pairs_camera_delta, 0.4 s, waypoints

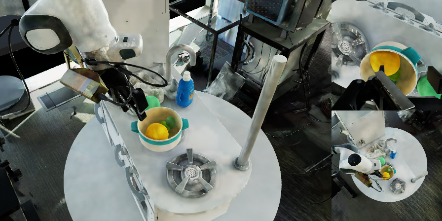R -82 6 719, 29 70 65, -69 -32 65, 66. Camera 661, 0 -69 -72

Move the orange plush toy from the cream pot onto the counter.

position x=+37 y=+9 z=-4 rotation rx=+0.6 ry=-0.9 rz=-0.5 grip=+1
